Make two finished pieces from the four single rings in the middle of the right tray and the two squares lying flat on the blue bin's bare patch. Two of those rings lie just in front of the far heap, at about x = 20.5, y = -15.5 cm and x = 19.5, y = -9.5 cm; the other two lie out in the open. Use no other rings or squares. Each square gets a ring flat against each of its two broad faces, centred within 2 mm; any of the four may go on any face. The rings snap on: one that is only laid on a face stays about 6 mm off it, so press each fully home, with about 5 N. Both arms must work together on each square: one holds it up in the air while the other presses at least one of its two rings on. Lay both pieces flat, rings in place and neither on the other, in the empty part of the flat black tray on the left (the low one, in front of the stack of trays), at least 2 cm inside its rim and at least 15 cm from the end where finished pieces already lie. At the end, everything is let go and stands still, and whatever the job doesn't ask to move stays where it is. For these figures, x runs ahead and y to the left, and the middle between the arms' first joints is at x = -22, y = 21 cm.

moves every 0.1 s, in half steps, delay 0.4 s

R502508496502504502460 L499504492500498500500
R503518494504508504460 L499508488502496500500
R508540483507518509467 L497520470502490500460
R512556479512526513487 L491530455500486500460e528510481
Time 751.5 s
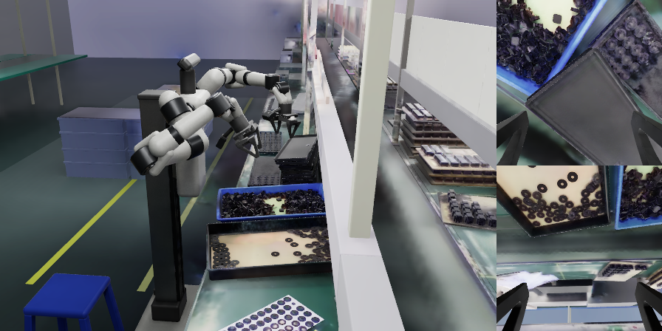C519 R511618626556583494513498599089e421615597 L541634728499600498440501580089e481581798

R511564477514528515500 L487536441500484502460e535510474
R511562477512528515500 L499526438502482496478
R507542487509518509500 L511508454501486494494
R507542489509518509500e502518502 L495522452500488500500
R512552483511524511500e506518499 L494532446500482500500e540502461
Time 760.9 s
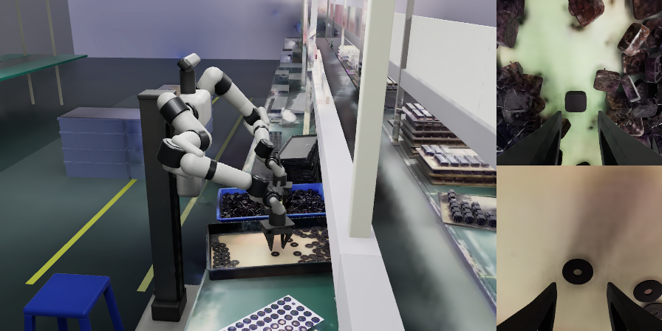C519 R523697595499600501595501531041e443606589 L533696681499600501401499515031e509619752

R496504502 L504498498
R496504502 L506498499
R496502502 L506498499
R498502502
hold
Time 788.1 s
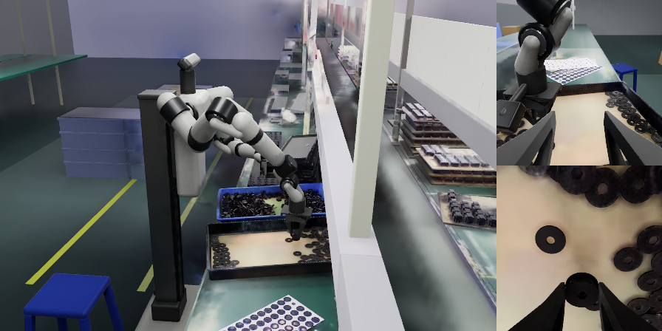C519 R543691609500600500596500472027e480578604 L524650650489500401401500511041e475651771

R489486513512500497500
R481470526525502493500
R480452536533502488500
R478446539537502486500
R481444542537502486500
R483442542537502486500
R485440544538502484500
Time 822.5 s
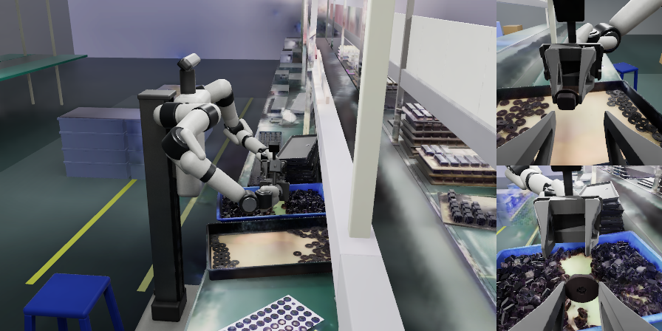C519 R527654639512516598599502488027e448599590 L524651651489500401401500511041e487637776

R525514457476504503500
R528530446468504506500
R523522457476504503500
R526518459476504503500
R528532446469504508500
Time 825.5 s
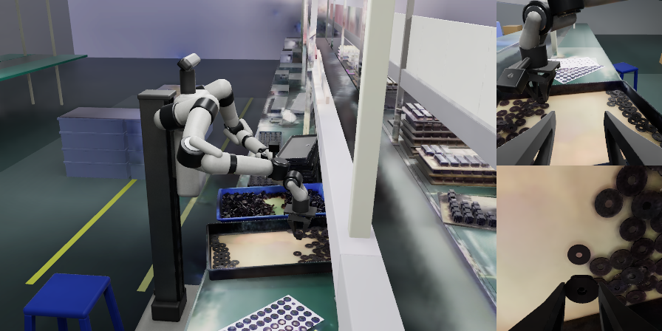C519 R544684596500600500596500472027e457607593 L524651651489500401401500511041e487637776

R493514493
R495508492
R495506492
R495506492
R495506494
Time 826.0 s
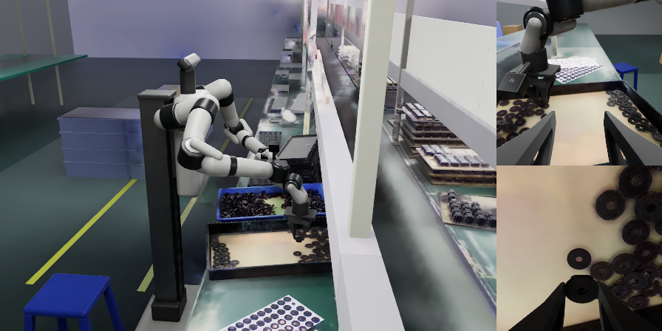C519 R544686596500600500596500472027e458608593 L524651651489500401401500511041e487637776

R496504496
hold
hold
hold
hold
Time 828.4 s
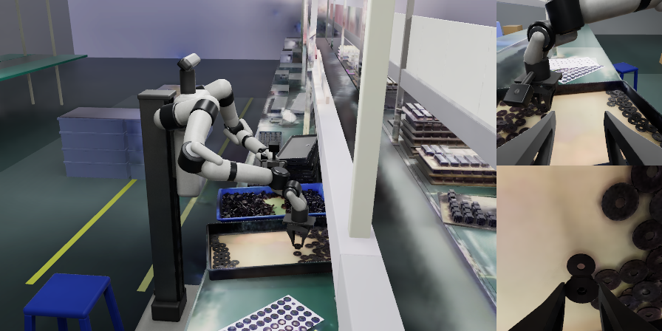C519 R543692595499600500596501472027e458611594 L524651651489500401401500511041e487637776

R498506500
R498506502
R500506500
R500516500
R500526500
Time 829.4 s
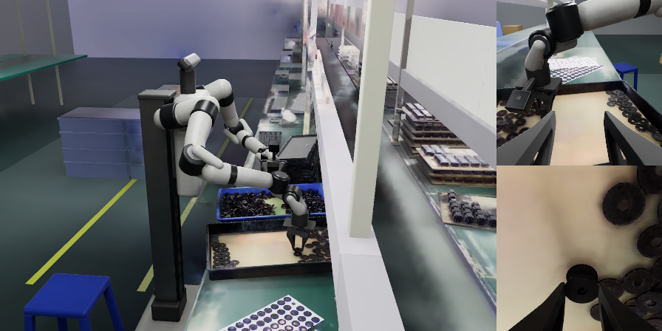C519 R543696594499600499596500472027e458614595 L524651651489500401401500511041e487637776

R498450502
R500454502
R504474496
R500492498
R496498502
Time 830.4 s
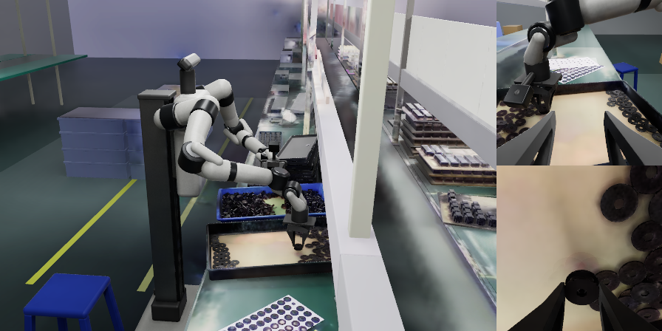C519 R543692595500600499596500473027e458611594 L524651651489500401401500511041e487637776

hold
R495492509506502497505
R490484519512502497500
R479472531521502492500
R471464544531502490500
R463460544533502490500
R461460545533504490500
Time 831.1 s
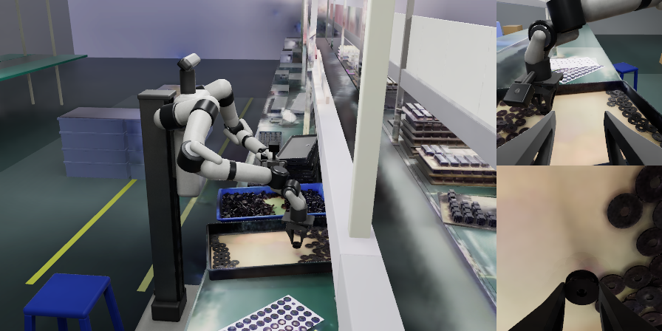C519 R542690597499600503596502472027e457609593 L524651651489500401401500511041e487637776

R461460545533504490500
R465458542531502490500
R463458544531502492500
R465456546533504490500
R474454541533502488500
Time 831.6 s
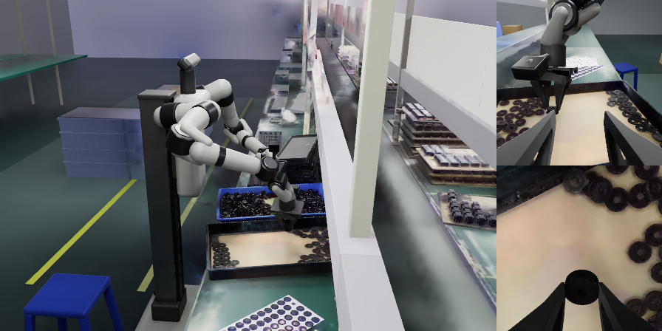C519 R535680611509594533595502469027e449594590 L524651651489500401401500511041e487637776

R480456538533500488500
R490464533533498488500
R495470525533496490500
R500474520533494490500
R499478524535492490500
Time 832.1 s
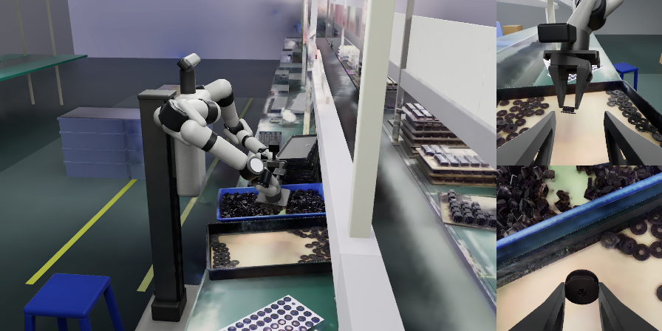C519 R526670624516578561595505469027e446578592 L524651651489500401401500511041e487637776

R497480527537492490500
R495482525537494492500
R497480527537494492500
R497480527537492490500
R497480527537492490500
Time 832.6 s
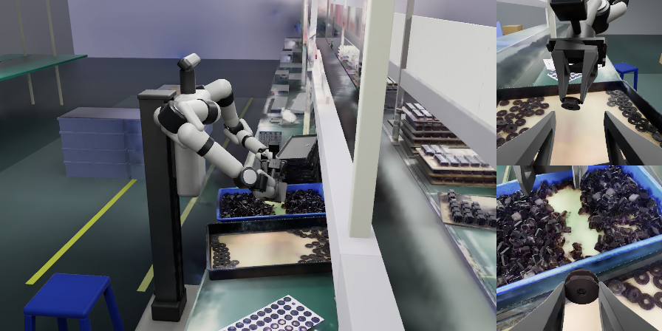C519 R525660633518551584597504477027e446581591 L524651651489500401401500511041e487637776

R497480527535494492500
R497480527535494492500
R497480527533494490500
R499490524521496494500
R502498518510498497500
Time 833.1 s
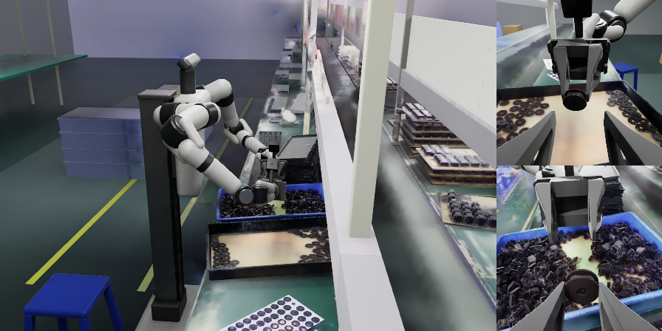C519 R524654639514522596599503485027e447591590 L524651651489500401401500511042e487637776

R504498514506500497500
R502498514
R501500512
R500500514e494514499
R502502514e494516499
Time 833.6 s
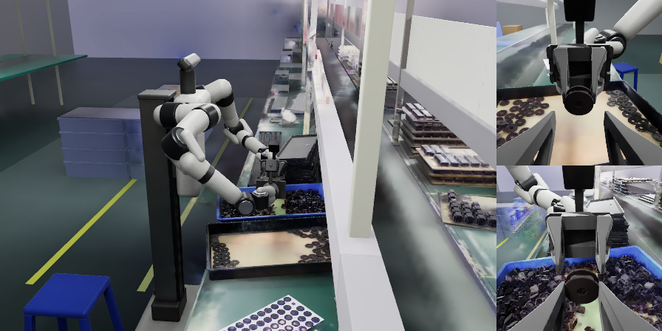C519 R524651645511503599599501489027e447599590 L524651651489500401401500511042e487637776

R497508510
R496510504
R500504502
hold
hold
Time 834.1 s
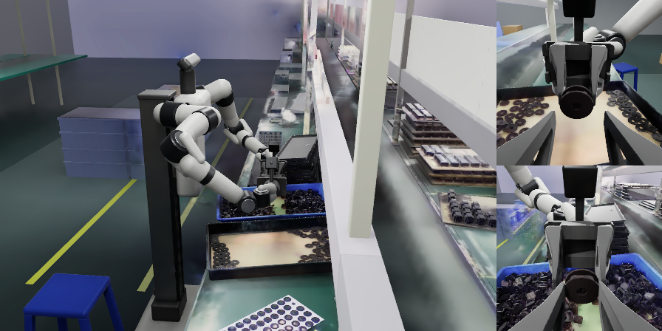C519 R524649648510501599599499490027e446601590 L524651651489500401401500511042e487637776

hold
hold
R500504504
R499504510
R499504512
R499502512
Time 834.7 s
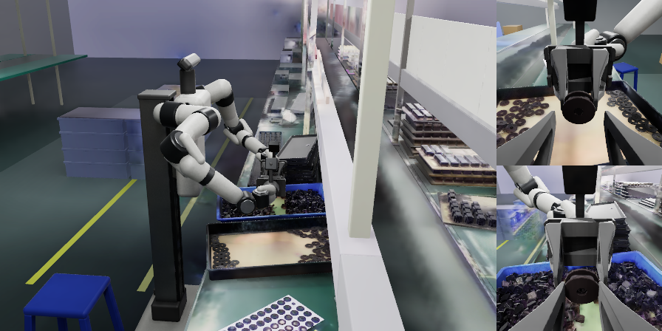C519 R524650648511501599599499489027e446602590 L524651651489500401401500511042e487637776

R499500506 L500500500500500500479
R498498504 L500500500500500500479
L500500500500500500490
L500500500500500500494
L500500500500500500494
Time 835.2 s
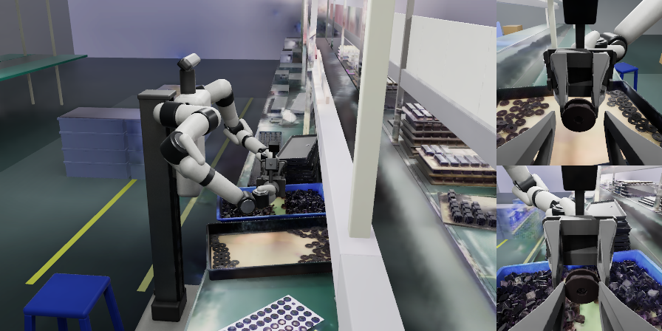C519 R524651650511502599599500489027e446602590 L524651651489500401401500511036e487637776

L500500500500500500494
L500500500500500500504
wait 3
R498500502502498500515
R498498502502498500515
R502500498502500500511 L500500502
R501502494 L501500506
R501502494 L495502531504502498500
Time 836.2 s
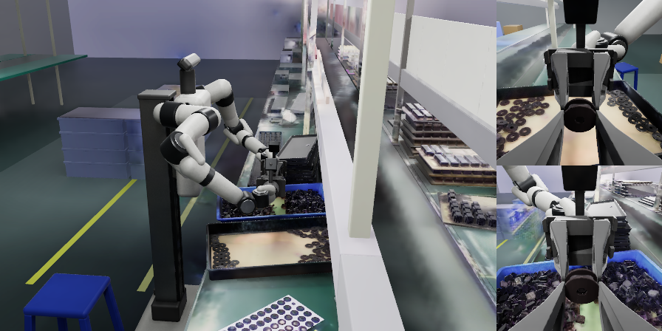C519 R524651650511501599599500489031e446602590 L524651651489501401401500511027e486637777

R502502496 L492502555508504495500
R502502496 L484506570517506492500
L474508571523508489500
L473502559521508490500
L471510562525508491500
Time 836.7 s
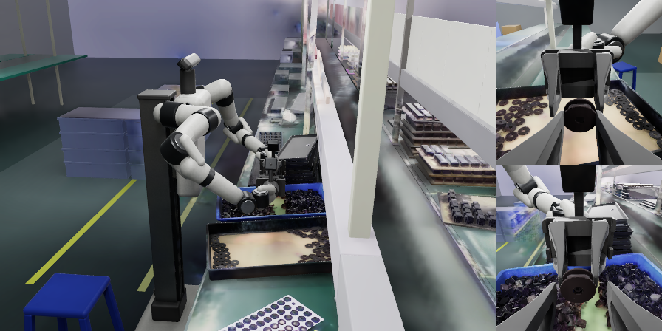C519 R524651651511500599599500489041e446603590 L523651655488502401401501512027e485633780

L467512566527508489500
L473508561525508487500
L473512563525508487500
L467510566525510487500
L471508562523508489500e482406518
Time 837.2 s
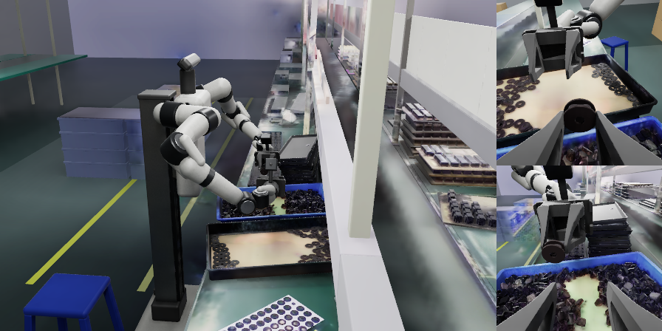C519 R524651650511500599599500489041e446603590 L516650671482521404402507519027e482617792

L483512566525508489500e483408512
L500512574526508485500
L508516574524508485500
L504520568521508488500
L506518570521510488500
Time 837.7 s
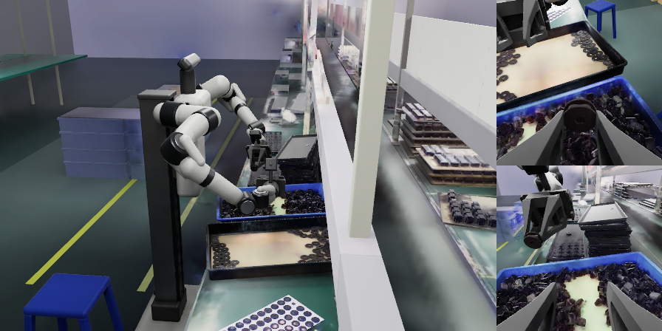C519 R524651650511500599599500489041e446603590 L507653685477541412405510529027e477597799

L511522575525508487500
L515522577525508487500
L515524579525508487500
L515524581525508487500e481460492
L513522579525508489500e481462492
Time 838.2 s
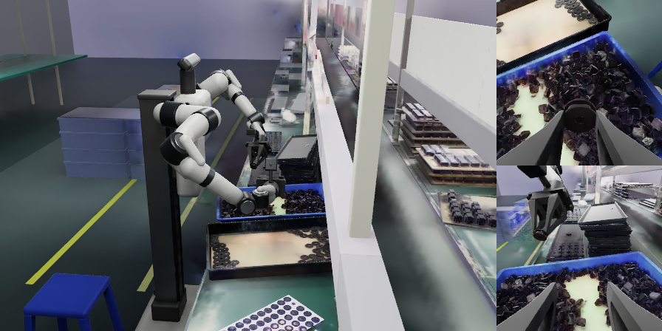C519 R524651650511500599599500489041e446603590 L508657701477558422408514537027e472585801

L519520578525508487500
L522514572523508485500
L513522579523508487500
L513522583525508487500
L515522581525508489500
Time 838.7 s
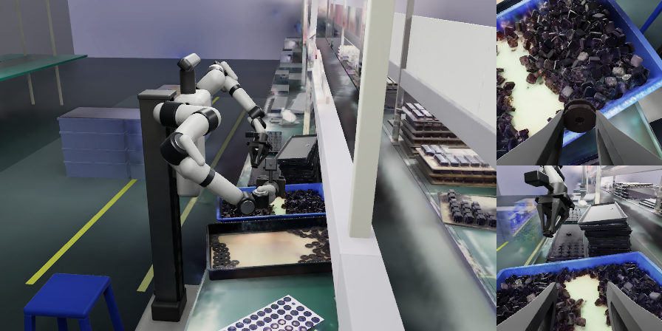C519 R524651650511500599599500489041e446603590 L511663720478576438413514548027e466575800

L515520579525508489500
L513520579523508487500
L511520581523508487500
L513520583525506487500
L515520579525506487500
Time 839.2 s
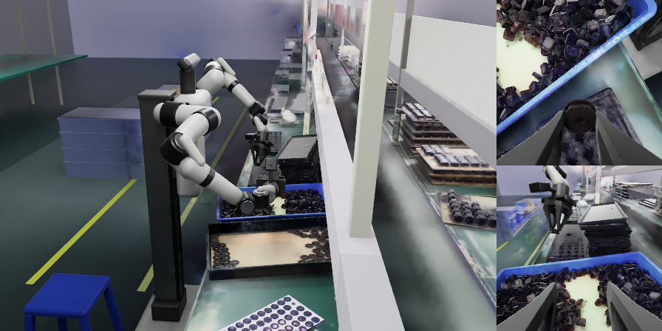C519 R524651650511500599599500489041e446603590 L513668736482587454418512556027e463571800

L515520577523506489500
L515522579521506490500
L517524579521506490500
L512526569519506492500
L517528562515506492500
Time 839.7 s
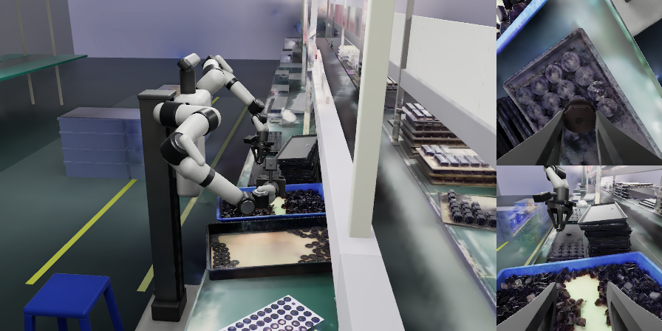C519 R524651650511500599599500489041e446603590 L516674757489597476425507565027e461569799

L521532564515504492500
L518528554511502495500
L517534544509504495500
L522540554511506493500
L512530537508504495500
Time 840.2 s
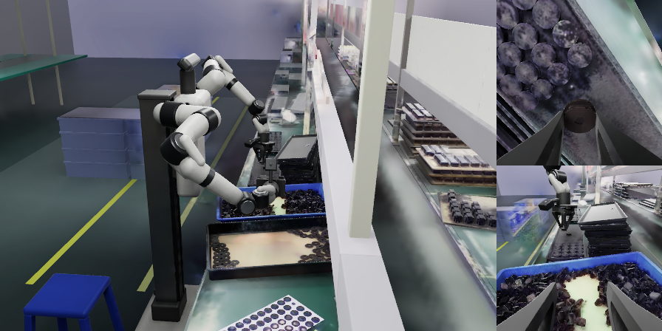C519 R524651650511500599599500489041e446603590 L520679773496600491429503570027e461569800

L504530514
L504538502
L500538502
L498528504
L502516504
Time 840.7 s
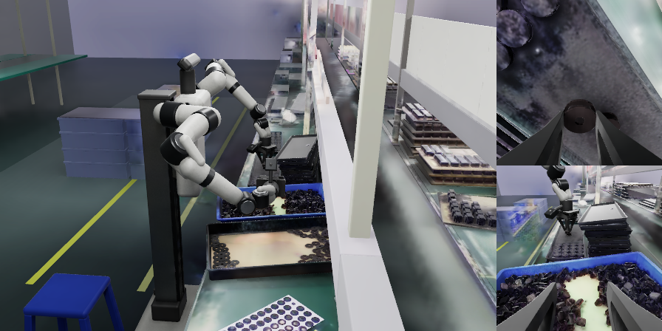C519 R524651650511500599599500489041e446603590 L523687784500600500431500572027e465574800

L503514506
L503510506502500500514
L503506506502500500514
L503500506502500500510
L503496506
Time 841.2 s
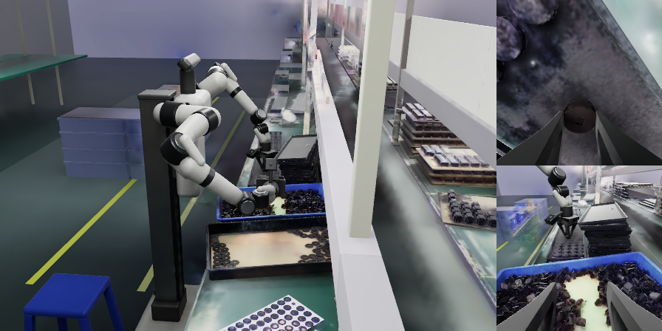C519 R524651650511500599599500489041e446603590 L523693783499600499431500573027e467577801

L503474506
L503456506
L503450506
L503460506
L500478504
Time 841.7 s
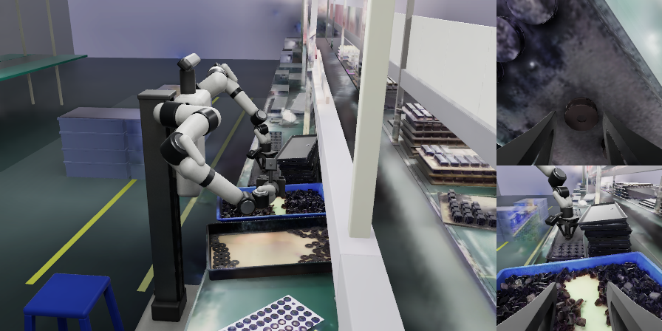C519 R524651650511500599599500489041e446603590 L523693783499600499432500573040e467577801

L500480504
L500478502
L502478502
L502482504
L500484502
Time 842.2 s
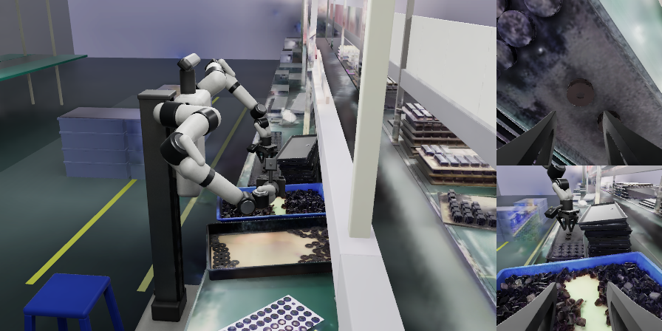C519 R524651650511500599599500489041e446603590 L524686783500600500431500573040e464573800

L500484502
L502482502
L500484502
L502488502
L500494502
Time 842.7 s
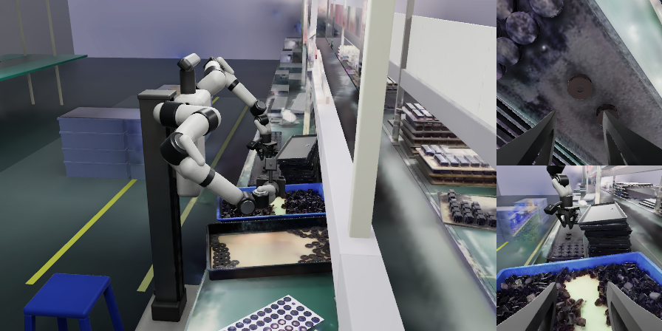C519 R524651650511500599599500489041e446603590 L524682783500600500431500573040e463571800

L500496502
L500496502
L500496502
L500496502
L500496502
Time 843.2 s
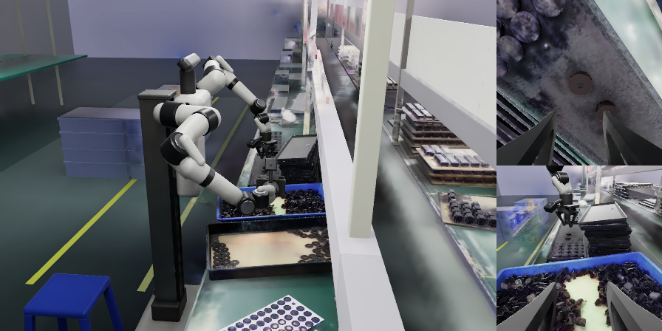C519 R524651650511500599599500489041e446603590 L524680784500600500431500573040e462570800

hold
hold
hold
hold
hold
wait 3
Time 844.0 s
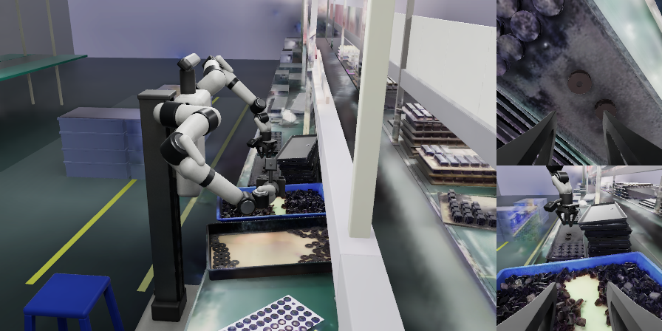C519 R524651650511500599599500489041e446603590 L524680784500600500431500573040e462569800

hold
hold
hold
hold
hold
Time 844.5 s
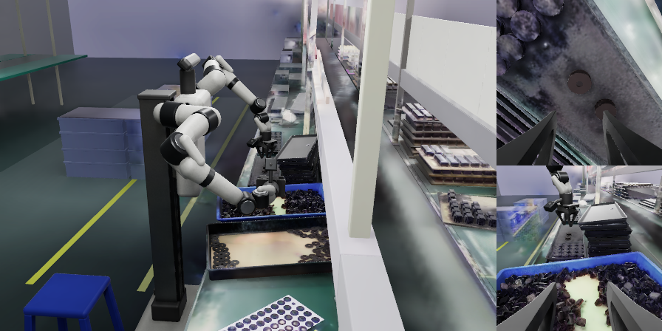C519 R524651650511500599599500489041e446603590 L524680784500600500431500573040e462569800

hold
hold
hold
hold
hold
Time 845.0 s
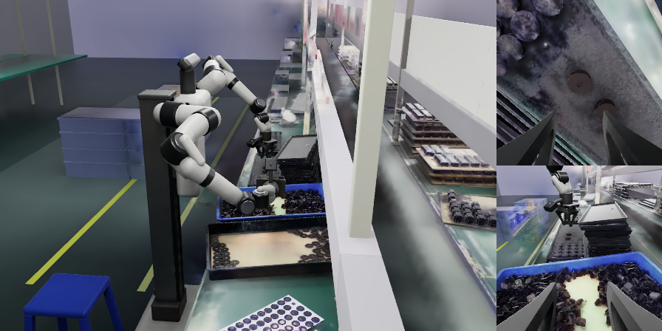C519 R524651650511500599599500489041e446603590 L524680784500600500431500573040e462569800

done
